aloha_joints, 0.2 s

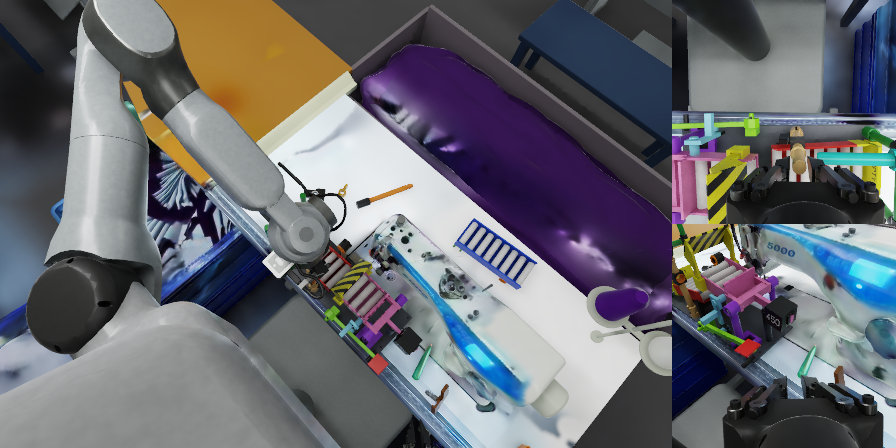R joints -14 -8 -98 132 37 15 20, 204 -196 124, 55 51 -66, 68 -74 0, 18. L joints 138 42 -75 -132 23 -3 59, 258 172 158, 0 0 -100, -3 100 0, 22. Camera 137 -34 1086, 24 25 -94, 73 -69 0
[2.409, 0.726, -1.304, -2.301, 0.407, -0.044, 1.026, 0.24, -0.244, -0.138, -1.715, 2.301, 0.644, 0.254, 0.343, 0.20]

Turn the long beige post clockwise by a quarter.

[2.409, 0.726, -1.304, -2.301, 0.407, -0.044, 1.026, 0.21, -0.244, -0.138, -1.715, 2.301, 0.644, 0.254, 0.343, 0.21]
